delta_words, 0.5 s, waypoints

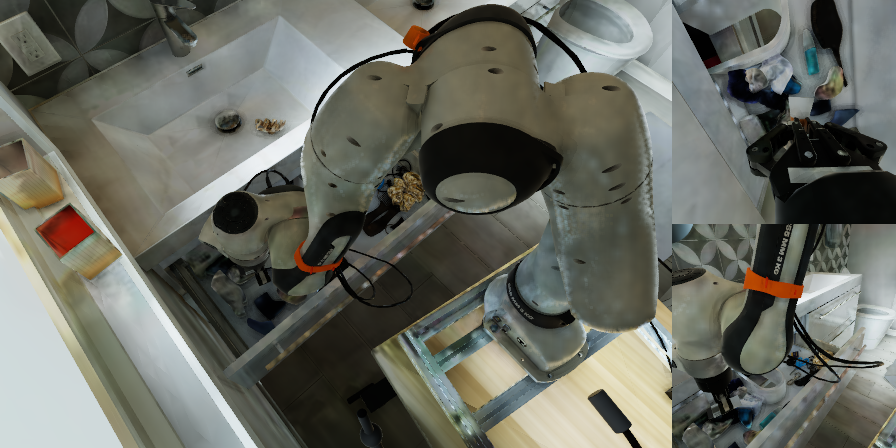R -178 915 357, -7 99 16, 41 17 -90, 12. Camera 789, 0 89 45, 100 0 0

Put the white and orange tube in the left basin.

R left 28 up 162 away 71 tipnear 2 cw 4 close 12
